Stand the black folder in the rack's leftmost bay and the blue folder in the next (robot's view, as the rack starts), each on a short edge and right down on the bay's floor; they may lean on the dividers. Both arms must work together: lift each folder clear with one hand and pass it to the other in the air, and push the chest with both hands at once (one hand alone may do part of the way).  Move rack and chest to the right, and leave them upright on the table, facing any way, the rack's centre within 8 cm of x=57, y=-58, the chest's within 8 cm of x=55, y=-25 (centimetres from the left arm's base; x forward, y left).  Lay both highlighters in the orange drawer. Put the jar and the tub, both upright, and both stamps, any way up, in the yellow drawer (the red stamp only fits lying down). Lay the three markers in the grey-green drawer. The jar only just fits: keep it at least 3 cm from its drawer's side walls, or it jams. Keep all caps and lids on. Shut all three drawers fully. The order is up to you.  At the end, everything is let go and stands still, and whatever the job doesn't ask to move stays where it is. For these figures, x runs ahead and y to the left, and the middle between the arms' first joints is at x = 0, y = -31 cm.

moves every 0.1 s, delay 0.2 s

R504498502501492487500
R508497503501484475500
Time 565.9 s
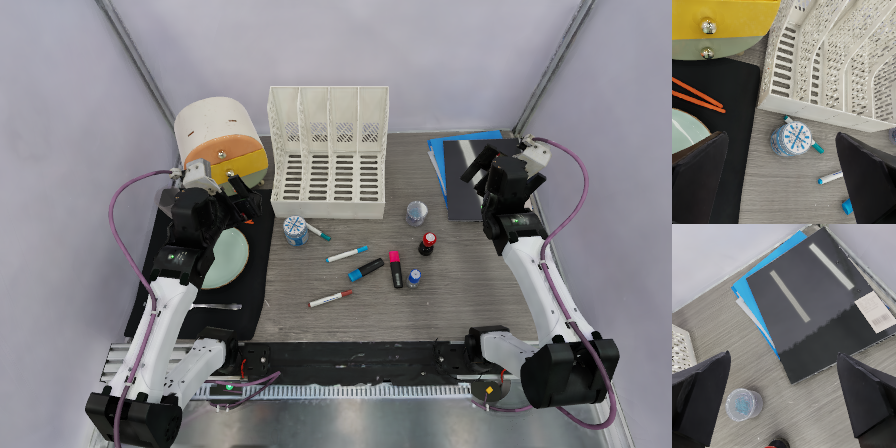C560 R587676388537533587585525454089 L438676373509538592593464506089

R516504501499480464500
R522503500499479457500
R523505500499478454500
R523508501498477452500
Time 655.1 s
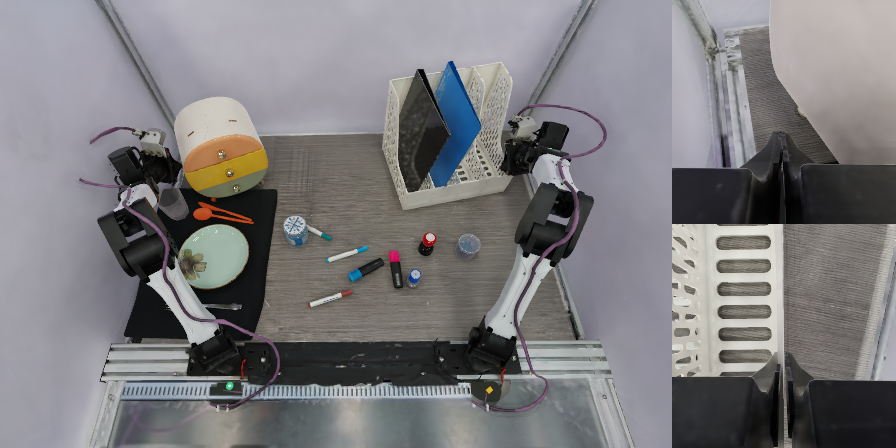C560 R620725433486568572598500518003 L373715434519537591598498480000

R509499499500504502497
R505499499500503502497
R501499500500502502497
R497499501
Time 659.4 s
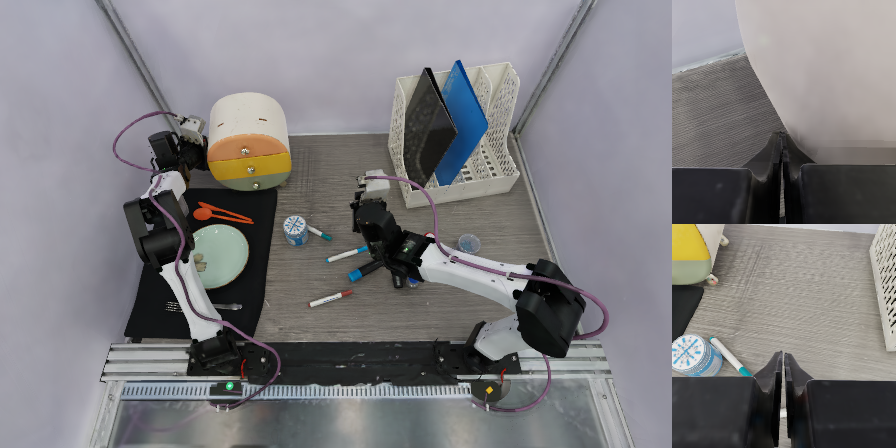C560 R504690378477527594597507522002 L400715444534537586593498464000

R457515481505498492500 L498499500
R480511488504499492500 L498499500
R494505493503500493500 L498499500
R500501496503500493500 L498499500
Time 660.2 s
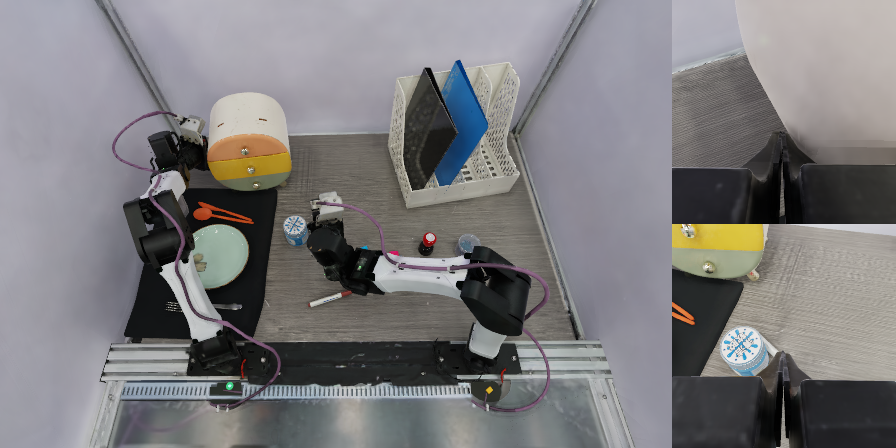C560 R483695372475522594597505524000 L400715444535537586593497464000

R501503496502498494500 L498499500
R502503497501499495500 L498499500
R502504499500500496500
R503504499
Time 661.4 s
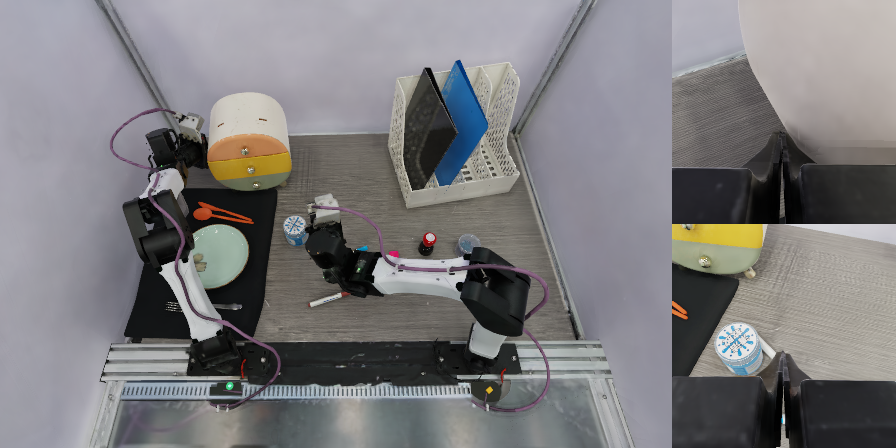C560 R483695371475522595597498526000 L400713446537537585592497461000

L519509506499507501500
L519511503498506501500
L519511502498506500500
L518511502498505500500
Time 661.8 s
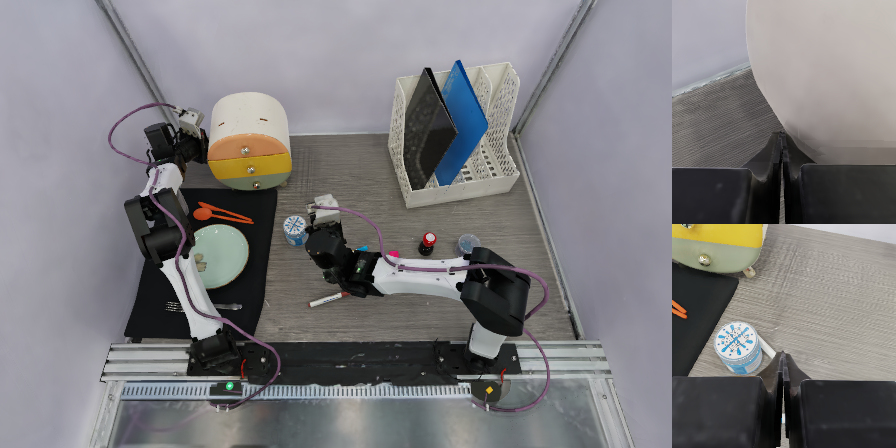C560 R483695371475522594597498526000 L400712448541535584590498457000

L517511502498505500500
L517511501498505500500
L517511501498505500500
L516511501498505500500
L513511500498504499500
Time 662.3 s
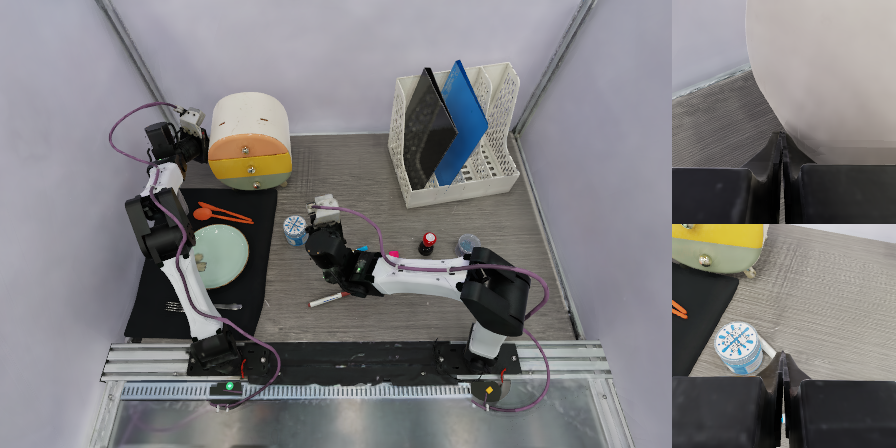C560 R483695371475522594597498526000 L401712449542535584590499456000

L508509498497502499500
L502507497
L498503497
L496501498
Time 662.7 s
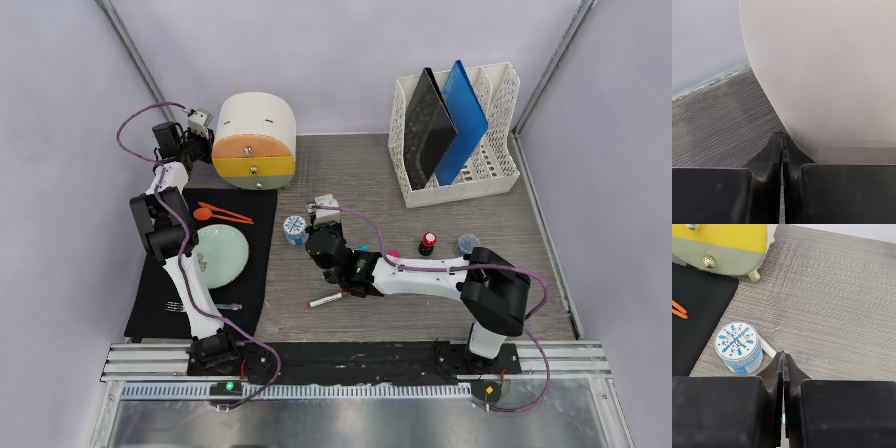C560 R483695371475522594597498526000 L405714450546536581587499452000

L495501499
L495500499
L495500499
L496500499
L496500500
L496500500
L496500500
L496499500
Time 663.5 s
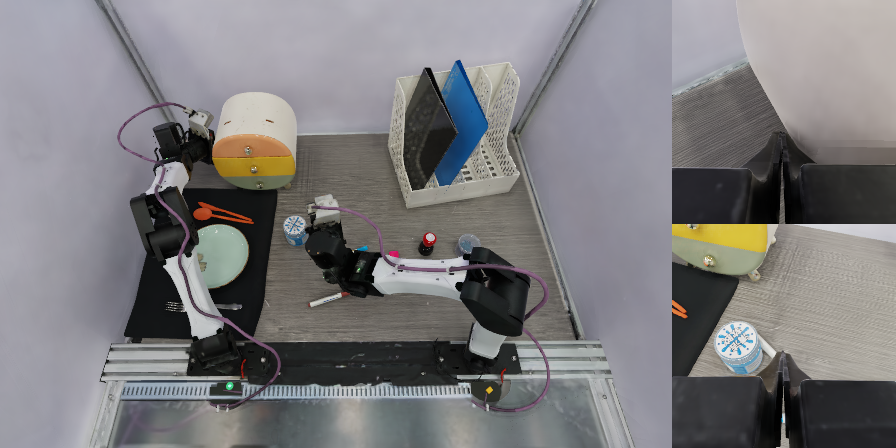C560 R483695371475522594597498526000 L406715449546537581587497451000

L496498501
L496498502
L496497502
L484499492501503501500
L472500482501507500500
L473495486502505501500
L475489494505501502500
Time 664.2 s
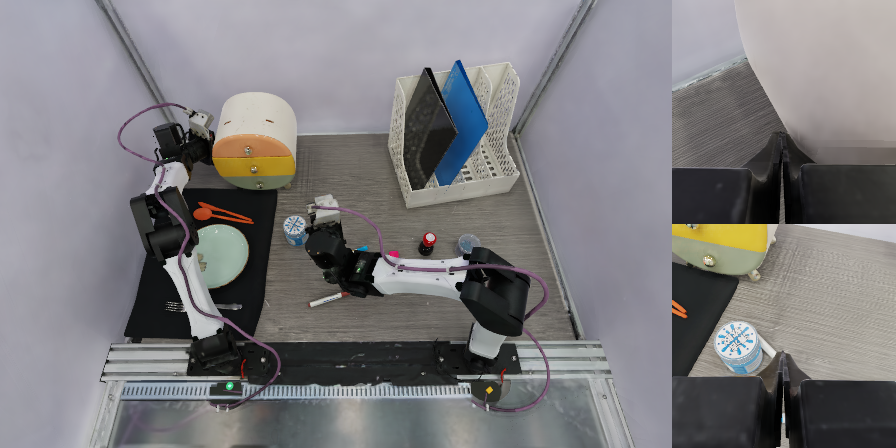C560 R483695371475522594597498526000 L405715448547538580587496450000

L500486501506500502500
L525484503506502502500
L540486499506501502500
L544483495505497502500
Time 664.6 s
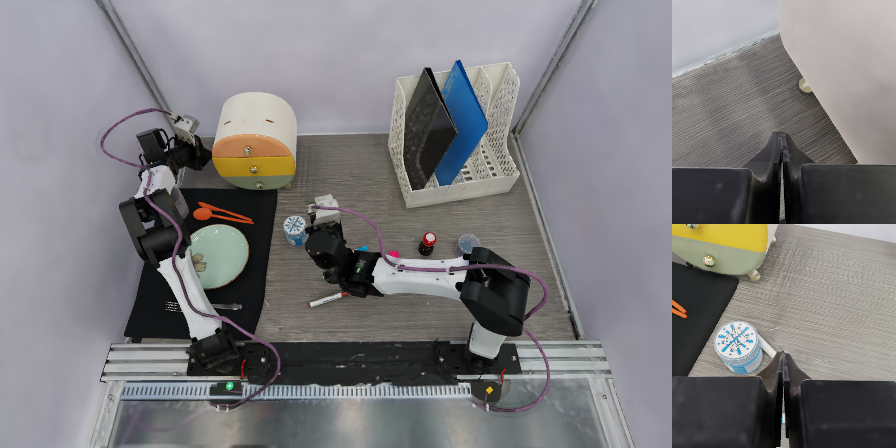C560 R483695371475522594597498526000 L398716445547538580587495450000

L539478491505497503500
L535477490505498503500
L528480494505500502500
L522482498505501501500
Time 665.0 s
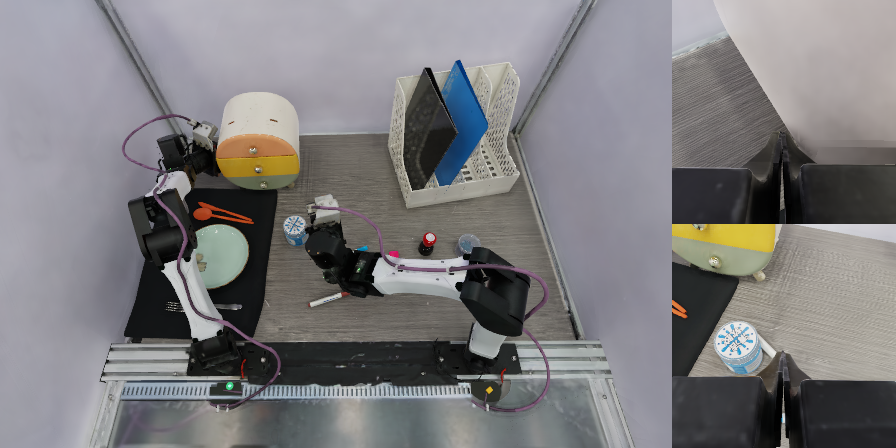C560 R483695371475522594597498526000 L409720441547540579587494451000

L514481502506501501500
L510481502506501501500
L509480502505501501500
L509480502505501501500
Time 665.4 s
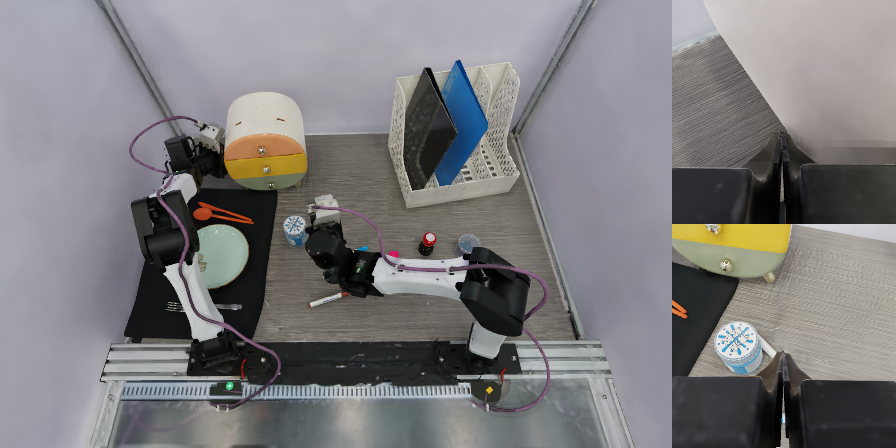C560 R483695371475522594597498526000 L413720439547540579587495451000

L508481502505501501500
L508483502504502501500
L506486502504502500500
L504491502503502500500
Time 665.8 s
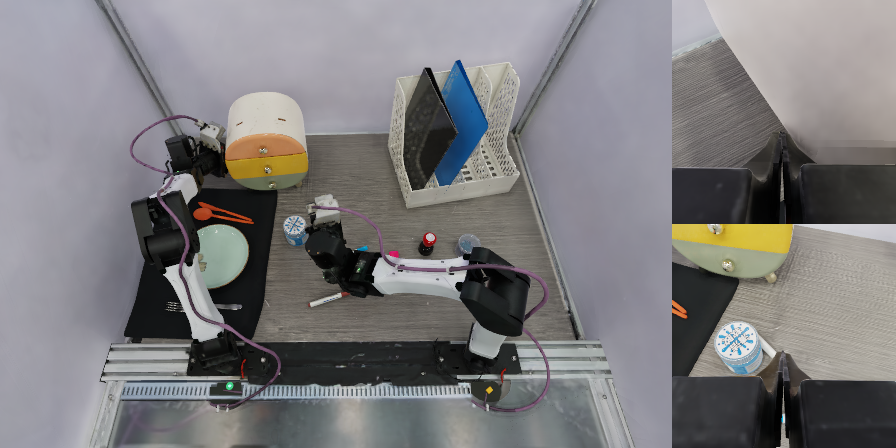C560 R483695371475522594597498526000 L414718439546540580587496452000

L502495502
L501498501
hold
hold
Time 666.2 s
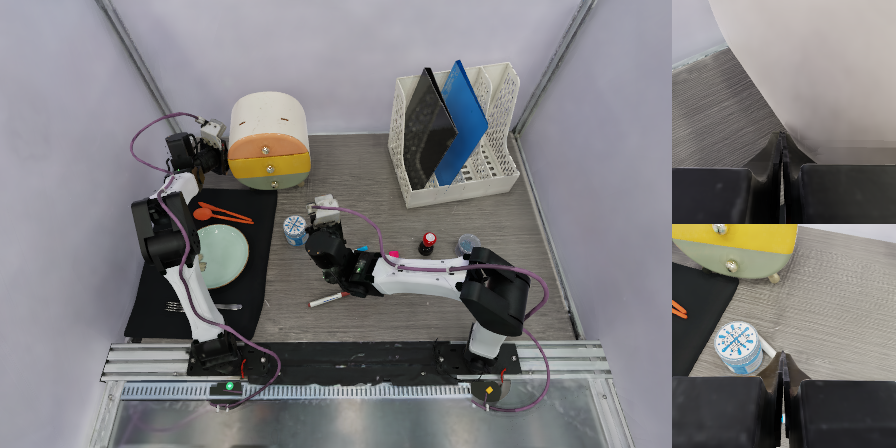C560 R483695371475522594597498526000 L415715440546538580587498451000

L508495502502495499500
L514491504504488499500
L526496499502490499500
L534502494499494500500
L525504495498496500500
